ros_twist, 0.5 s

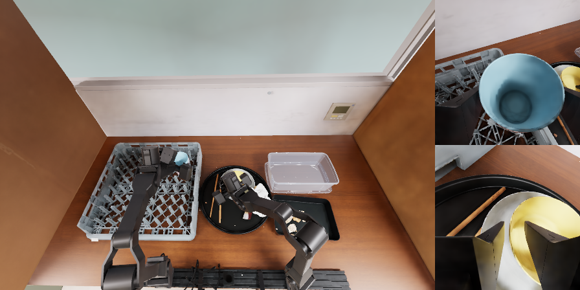R 381 -2 71, 69 23 -69, 50 -84 21, 22. L 402 214 236, 74 -33 -58, -40 -92 1, 73. Camera -58 19 899, 64 4 -77, 3 -100 -3

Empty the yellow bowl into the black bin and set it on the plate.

right_twist: {linear: {x: 0.001, y: 0.000, z: 0.030}, angular: {x: 0.00, y: 0.00, z: 0.00}}
right_gripper: {position: 0.022}
left_twist: {linear: {x: 0.000, y: 0.000, z: 0.000}, angular: {x: 0.00, y: 0.00, z: 0.00}}
left_gripper: {position: 0.067}
